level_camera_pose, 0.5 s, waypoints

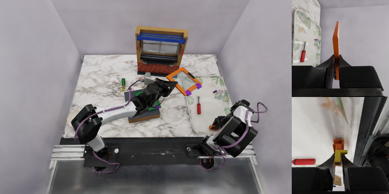R 431 910 305, -2 100 -2, -7 -2 -100, 12. L 155 672 469, 60 11 79, 11 -99 5, 10. Camera 949, 0 87 50, 100 0 0
R608728326498600498493498400012 L539668367560511579511401505010

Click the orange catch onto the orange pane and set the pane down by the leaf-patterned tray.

R604712333503600505519505402000 L535673367576499565515403480000
